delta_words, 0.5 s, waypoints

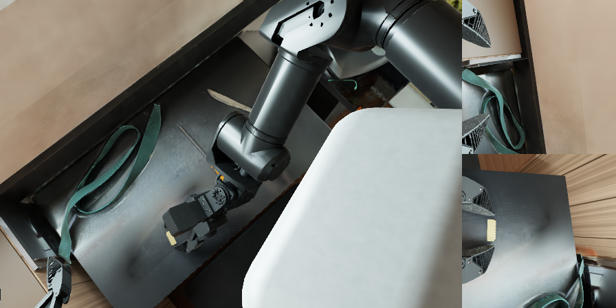R -135 864 20, -58 75 -32, -49 -1 87, 45. L -356 654 -38, -38 60 71, 88 0 47, 92. Camera 877, 0 97 24, 100 0 0

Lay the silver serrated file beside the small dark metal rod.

R up 71 near 2 tipaway 0 close 18
